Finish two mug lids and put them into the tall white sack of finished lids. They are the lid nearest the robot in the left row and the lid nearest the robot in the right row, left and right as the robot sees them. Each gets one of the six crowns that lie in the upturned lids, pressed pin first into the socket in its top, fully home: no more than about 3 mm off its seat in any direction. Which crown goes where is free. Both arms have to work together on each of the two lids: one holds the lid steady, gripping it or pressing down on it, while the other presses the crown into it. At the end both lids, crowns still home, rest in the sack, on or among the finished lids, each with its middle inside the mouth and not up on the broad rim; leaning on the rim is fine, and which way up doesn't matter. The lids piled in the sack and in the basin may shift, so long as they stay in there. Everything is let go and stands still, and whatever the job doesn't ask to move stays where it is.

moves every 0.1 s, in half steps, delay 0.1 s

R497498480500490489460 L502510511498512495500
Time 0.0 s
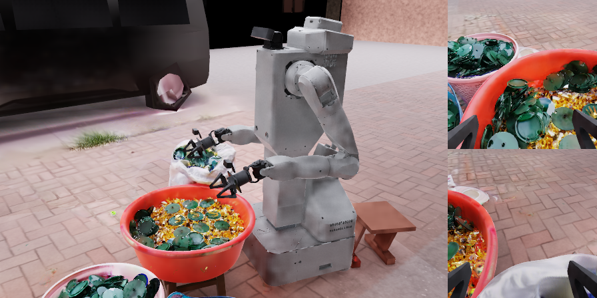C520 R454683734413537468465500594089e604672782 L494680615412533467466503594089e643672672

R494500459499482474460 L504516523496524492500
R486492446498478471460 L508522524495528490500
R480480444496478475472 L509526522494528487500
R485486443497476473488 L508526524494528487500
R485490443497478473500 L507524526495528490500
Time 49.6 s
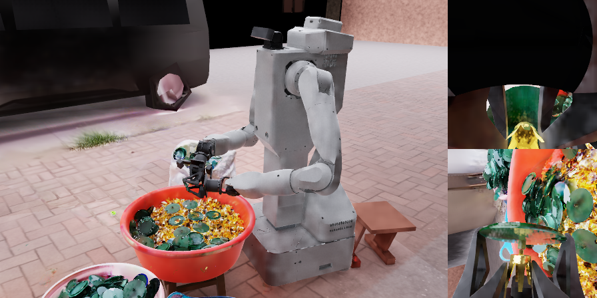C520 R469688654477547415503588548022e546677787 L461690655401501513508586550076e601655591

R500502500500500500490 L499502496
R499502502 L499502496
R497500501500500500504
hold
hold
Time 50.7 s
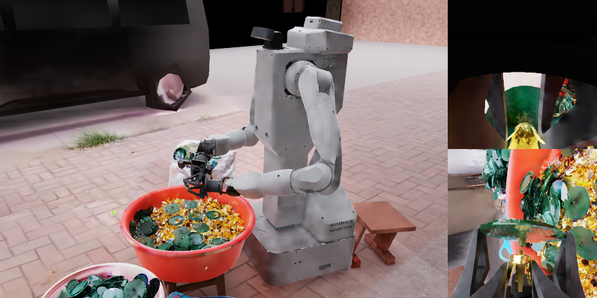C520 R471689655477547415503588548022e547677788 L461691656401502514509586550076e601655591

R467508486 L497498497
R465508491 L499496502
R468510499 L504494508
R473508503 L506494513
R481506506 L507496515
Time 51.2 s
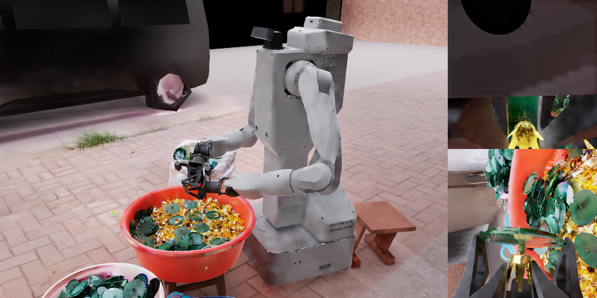C520 R468690651479546414502588547022e544678785 L460691653401503511508587549076e601655591

R483506506502504501490 L505496515
R483506506 L505496515
R488504509504504501504 L505496515
R493502512504504499500 L505496515
R499500515504504499500 L505496515
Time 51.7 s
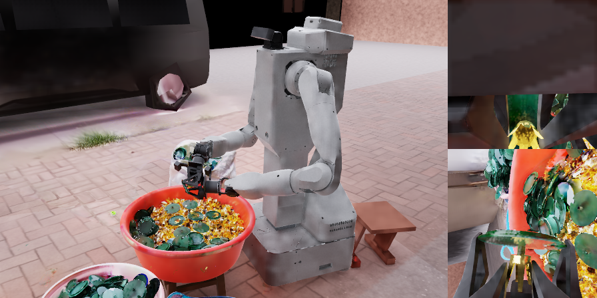C520 R468690652479546414502588547022e544678785 L460691653401503512508587549076e601655591

R502498513 L504498512
R498498510 L504500508
R500500506e513502500 L501502504
R502498505e513502498
R499498504
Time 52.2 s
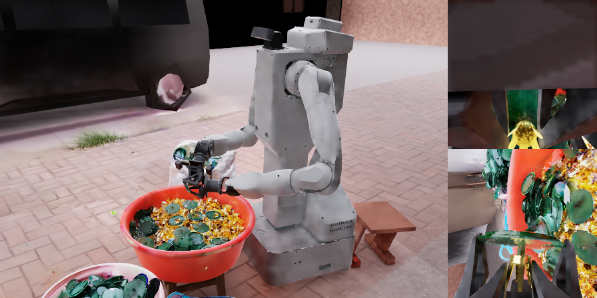C520 R468689654478547415503588548022e545678786 L461690655401502513508586550076e601655591

L498500495
L498500493
L498502493
L498502493
L498500495
L499500496
L499500496
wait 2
R512494509499492496500
R524488515499484491500
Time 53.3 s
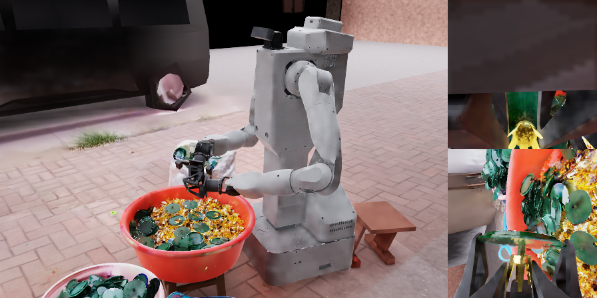C520 R468689654478548415503587549022e546678786 L461690655401502514508586550076e601655591

R529486513497482490500 L499502497
R530492511498482493500 L496504492
R524492504499488496500 L496504488
R525488507499492497500 L497504486
R526482511498494499500 L495504485
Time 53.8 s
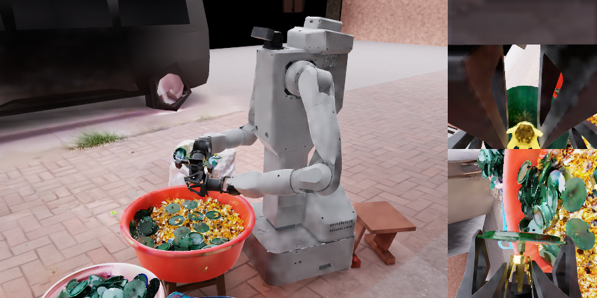C520 R471688657488549414504587549022e544677789 L462690658401501515509586551076e602656592

R514494507 L499502496
R505502498 L505500510
R505500491 L504500512
R509496493 L503498510
R510498495 L502498507
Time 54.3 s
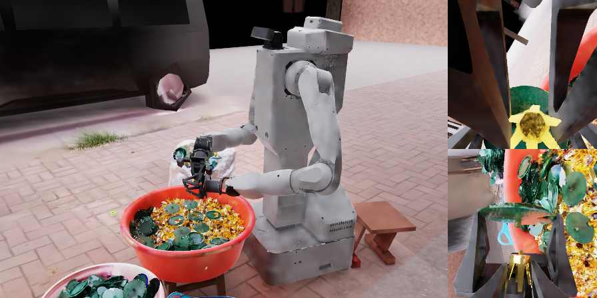C520 R473687659488550414504587550022e544676791 L461691655401502513508586550076e601655592

R510496495 L501500504
R508496495
R508496495
R508496496
R503496497
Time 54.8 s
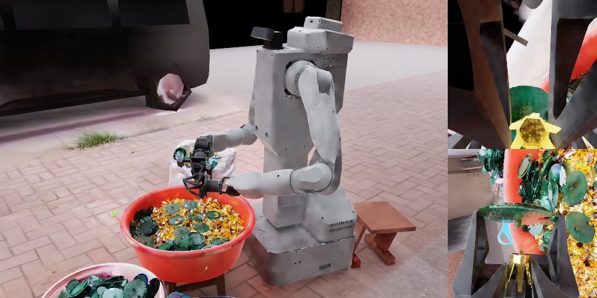C520 R473687659489550414504587550022e544676791 L461690655401502513508586550076e601655592

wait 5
R502500494
R503498491
R499500491
R496502494
R494502498
hold
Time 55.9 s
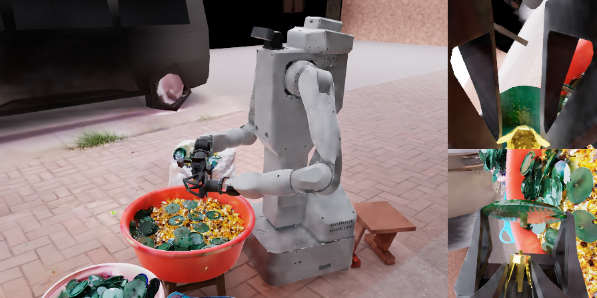C520 R474687657490549413503587549022e544677789 L461690655401502513508586550076e601655592

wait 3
R497502497
R495504496
R489506494501506503500
R486508493500512506500
R485508488499516508500
R481508489498518510500
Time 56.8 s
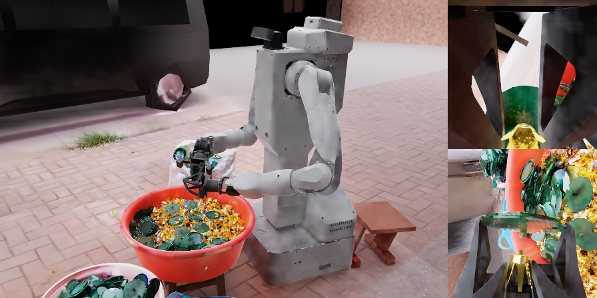C520 R471688655484549414502587549022e544677787 L461690655401501513508586550076e601655591

R477510487501512504500
R474512489
R474512490 L501498503
R472506496 L503492510
R476506502 L504492512
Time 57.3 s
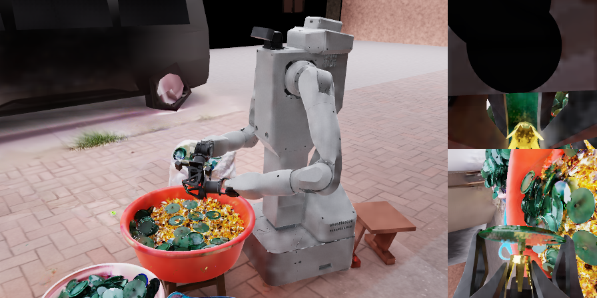C520 R468690652479548415503587548022e545678784 L460691653401503512508587549076e601655591

R482504504 L504494512
R483506505 L504496512
R483504505 L504496512
R488502509 L504494512
R494500511 L504496512
R498498512 L504496512
R502498511 L504498512
R504500508 L502500507
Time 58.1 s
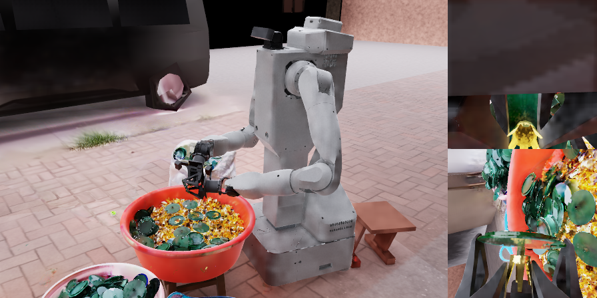C520 R468689652478548415503587549022e545678784 L460690653401502512507587550076e601655591

R504500506 L501500504
R506500507
R504502506
R501502504
hold
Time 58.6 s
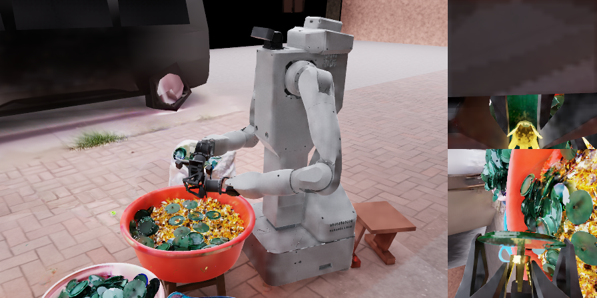C520 R468689653477548416504587549022e546678784 L461690654401501513508586550076e601655591

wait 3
R499502502500500500519
R499502502499500502519
R500500500500500500512 L498500495
L497504486
L497504486
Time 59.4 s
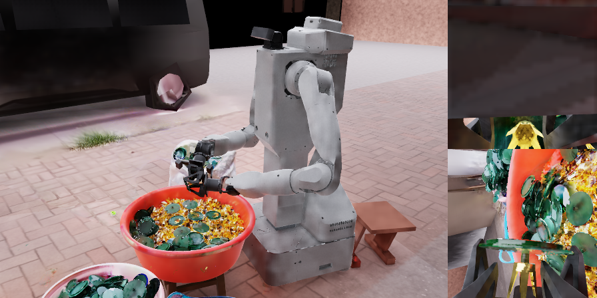C520 R468689653476548416503587549039e546678785 L461690657401501515508586551076e601655592

L498504489
R501488526 L498502493
R502474554502498501500 L499500496
R500472570
R488478572506500502500 L501494509499506491490
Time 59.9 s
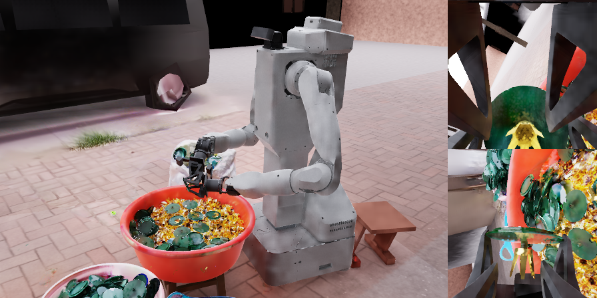C520 R468686660477548416504587549039e547677790 L461690656401502514508586550076e601655591

R484482568506498502500 L501490520497514484490
R480482565506496502500 L503480522497516484490
R470484566508498503500 L500476517497514484490
R464488564508498503500 L501480522498516482490
R463490561508496503500 L503482522498516482490
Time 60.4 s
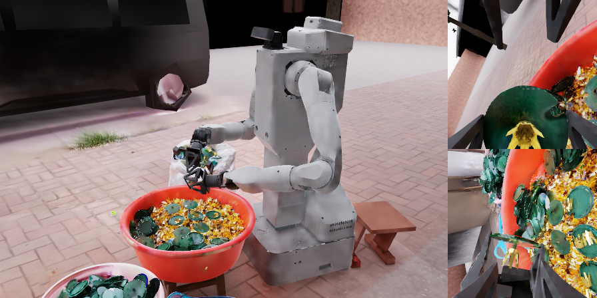C520 R462681676477552417502585553039e544672802 L462689661405517525527584547076e600651587

R459492560508496501500 L504482525497514484490
R453492559510496502500 L503482527497514484490
R450490556508498503500 L504482529498516482490
R445492557509498505500 L502482529498516482490
R448496555509496503500 L500480528497516484490
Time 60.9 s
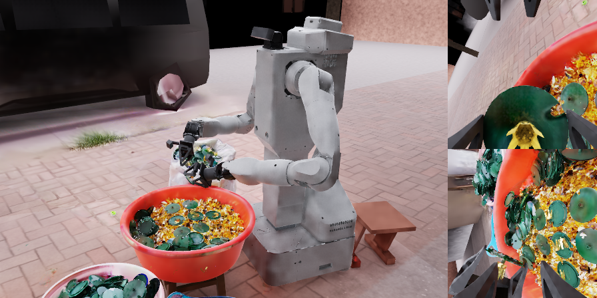C520 R453678690479556420499582558039e537666811 L463687668414534537548578540076e595647583

R449494554510496502500 L502482530499514485490
R442494553509498503500 L502482535500514483490
R438494554509498503500e451456540 L503484537499516480490
R443496552508498503500e449452541 L501480539498516482490
R437494556509496503500 L499476544499516485490
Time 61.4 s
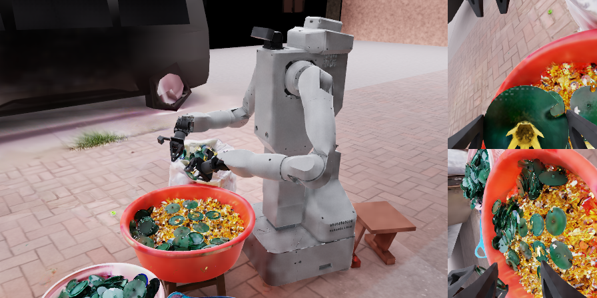C520 R441678703481562424496577564039e529659818 L465685675427549547566568531076e588644582

R435492555509496503500 L500480547499516485490e461506513
R437494549509498503500 L501482549500516483490e460508515
R440494546509498503500e457456525 L501482556500514483490
R438496548508498503500e452452525 L503486561498516482490
R434494553509496505500 L500482559500516483490
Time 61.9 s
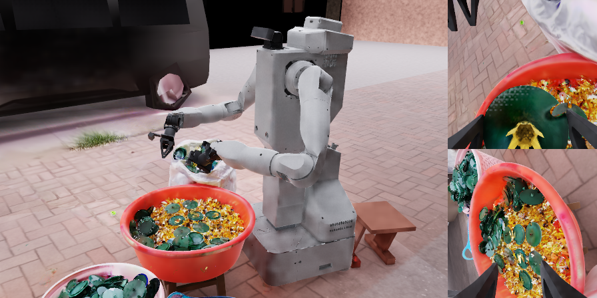C520 R427679714483567428493572569039e519651824 L466682687444561556581556521076e578645585

R453488534505500504500 L498484565500514483490
R484492509e482474515 L497488571499512485490
R501496498e485474518 L501488579499512485490
L502490582500510487490
R490490505 L499492578500508489490
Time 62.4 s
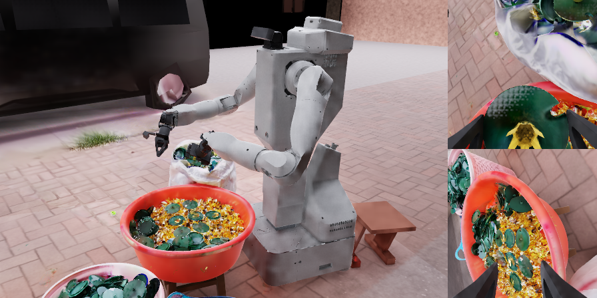C520 R421679720483569430492570571039e513644827 L467680704461569560590542511076e564647592

R496494501 L501496579500508489490
Re489480513 L503498580501504492490e460524558
Re488476515 L501498579e467528560
R496496505 L502502582501502496490
R490488505 L507510581499500496490
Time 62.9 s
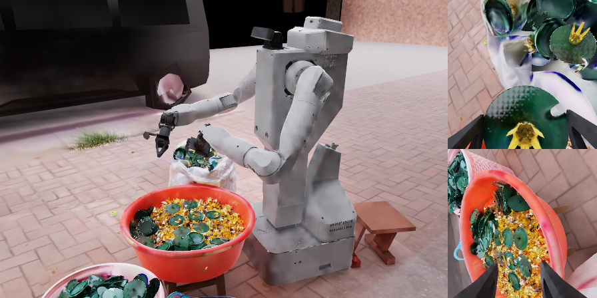C520 R421679720483570430492569571039e512642829 L466679722467572561593536508076e553651604

L503508580
R505508498 L503506580501498498490
R503504499e492482510 L505512580501496496490
Re491480512 L505514580501496498490
R496496505 L509516580501496498490
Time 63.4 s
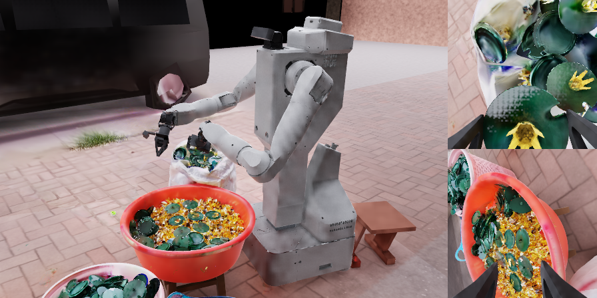C520 R421679720483570430492570571039e511640830 L467682740467573560594533510076e546656619

R493492502 L508522577501492496490e504536576
R501502496 L507528573501490496490e512538579
R506508496 L513530571503492497490
R503504499 L512520549501496498490
Re493486508 L506522530500492500490
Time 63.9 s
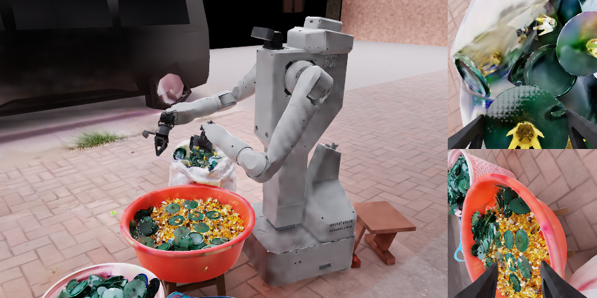C520 R420679720483570430491569571039e511639830 L468688757465574558594531517076e547663635

Re493486508 L503524522500490500490
R497498503 L501526515500488500490
L508526518501492498490
R503504497 L511522517501494498490
R503504499 L507514515
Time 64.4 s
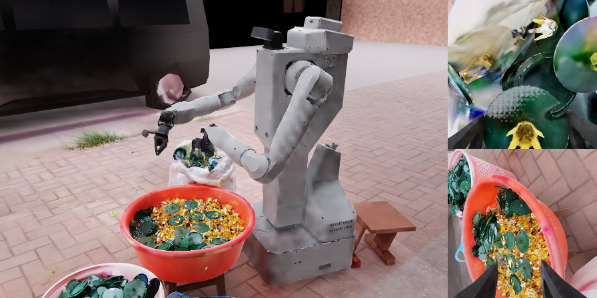C520 R420678721482569430491570571039e510637831 L469694761461574555592531524076e551667642

L504512512500496500490
L501512509500494500490e521516525
L503512510e525516526
L510514514501496498490
L511512510
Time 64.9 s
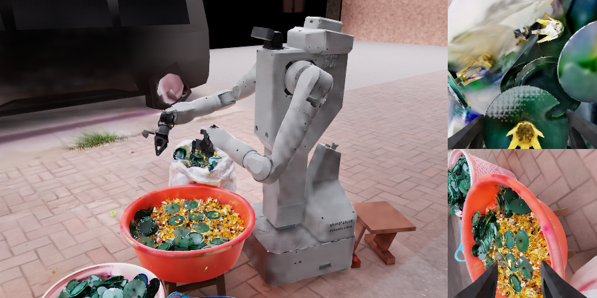C520 R420678720483569430491570571039e510637831 L469696763458574553591531528076e555670647

Re496490505 L504504506
Re496490505 L503502503
R499496502
R497496501
hold
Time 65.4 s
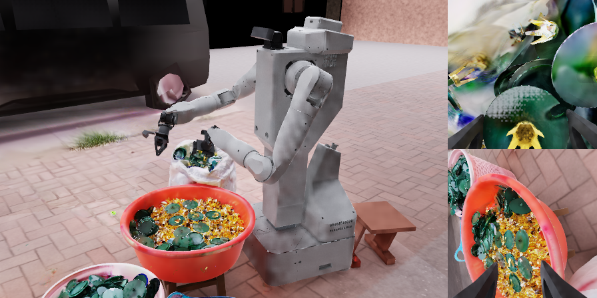C520 R420678721483569430491570571039e509636832 L469696764458574553590531529076e556671648

hold
hold
hold
hold
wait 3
L502502501500500500514
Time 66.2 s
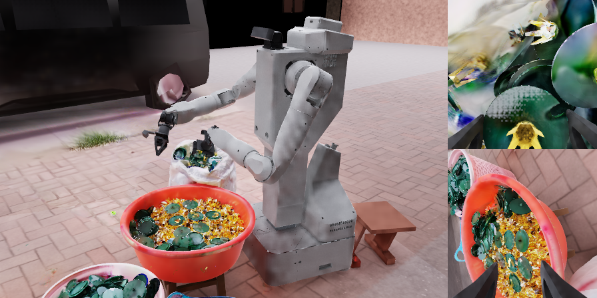C520 R420678721483569430491569571039e509636832 L469696764458574553590531529076e556671648

L502502501500500500514
L502502501500500500513
hold
L498496499
L498496499
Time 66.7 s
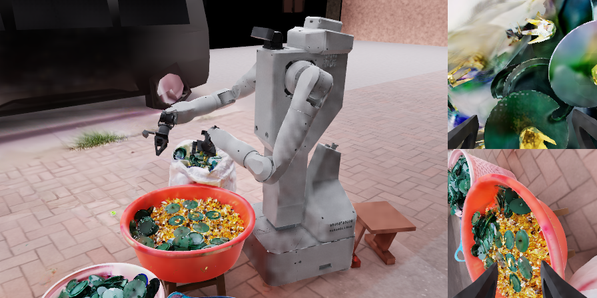C520 R420678721483569430491570571039e509636832 L470697764458574553591531529089e556671648

hold
L495454490
L494410481
L489382477
L478378473
L498430487e554532575
L531474514503502492500e538520548
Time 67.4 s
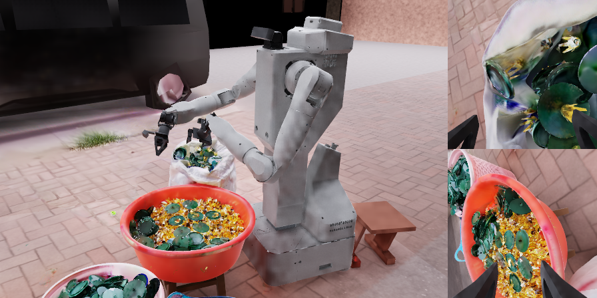C520 R420678721483569430491570571039e509636832 L465677758455574551589534529089e556671651

L518492515
L502500505
L493500491
L496500494e493496489
hold
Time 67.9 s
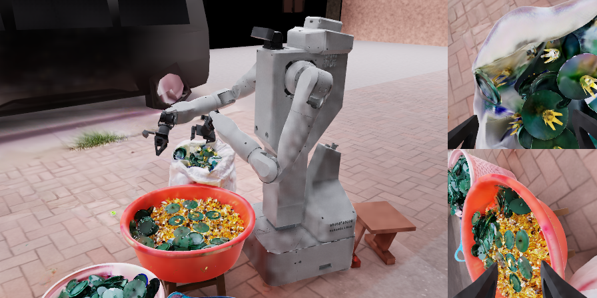C520 R420678721483569430491570571039e509636832 L470675761459574554591531528089e561674658

Le495498492
Le494498493
Le495498492
Le495498492
Le494498493
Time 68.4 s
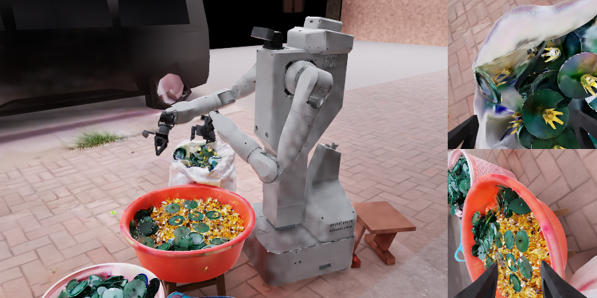C520 R420678721483569430491570571039e509636832 L469675761458574553591531529089e561674658

Le494498493
Le494498493
Le495498492
Le494498493
Le495498492
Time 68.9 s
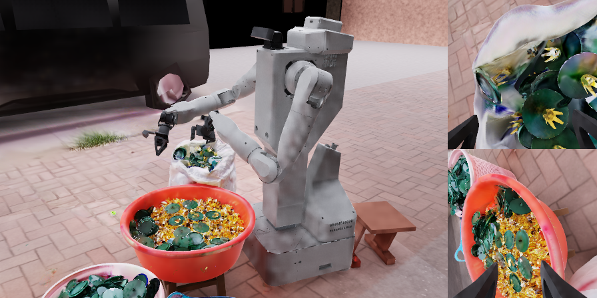C520 R420678721483569430491570571039e509636832 L469675761458574553591531529089e561674658

Le494498493
Le494498493
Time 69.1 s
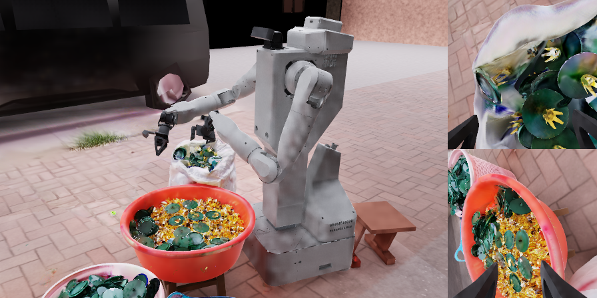C520 R420678721483569430491570571039e509636832 L469675761458574553591531529089e561674658

done
